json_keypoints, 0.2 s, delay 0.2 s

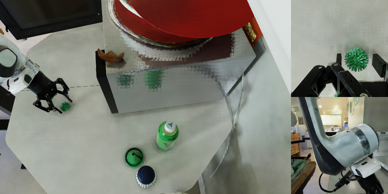R 526 -172 23, 45 -31 -84, 56 83 0, 53. Camera 846 -511 743, 1 45 -89, 100 -3 0
{"arm": {"points": [472.7, -135.1, 123.4, 506.0, -202.1, 22.8, 546.8, -142.1, 22.5]}}

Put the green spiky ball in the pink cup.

{"arm": {"points": [472.8, -137.3, 122.0, 521.0, -182.2, 21.2, 532.4, -165.4, 21.3]}}
